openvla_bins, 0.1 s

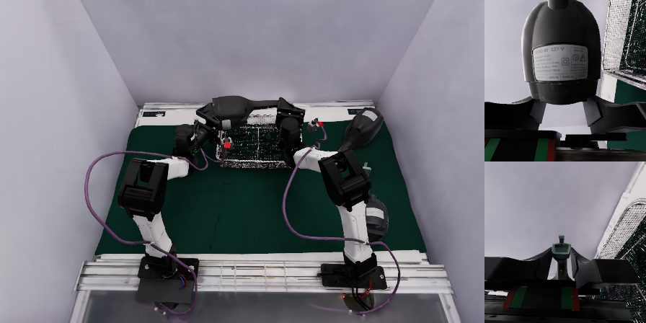R 155 -222 1044, 19 -84 51, 5 53 85, 39. L -118 -181 1023, 55 -69 47, -1 55 83, 73. Camera 964, -4 -54 -84

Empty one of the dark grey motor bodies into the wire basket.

128 127 126 130 128 128 0 128 127 127 129 128 128 95
